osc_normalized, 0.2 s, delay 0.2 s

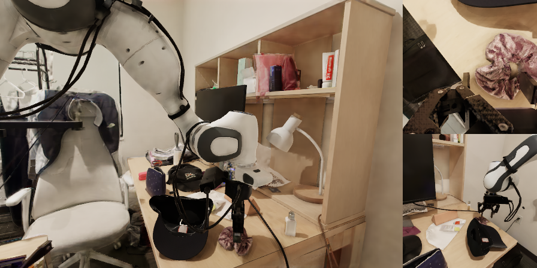R 606 -117 58, 0 0 -100, 68 73 -1, 64. Camera 225 -489 418, 55 82 -14, 83 -56 2

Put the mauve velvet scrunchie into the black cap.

[0.002, 0.000, -0.082, 0.000, 0.000, 0.000, -0.46]
